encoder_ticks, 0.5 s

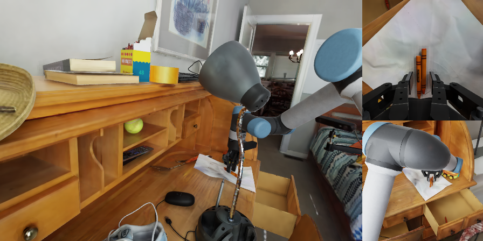R joints -228 -47 88 -131 -90 162, 553 -423 200, 0 0 -100, 50 87 -1, 28. Camera 459 477 645, 38 -89 -26, -91 -41 10
-551,1515,3054,552,1022,3887,28

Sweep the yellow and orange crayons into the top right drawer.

-551,1518,3057,547,1022,3887,28
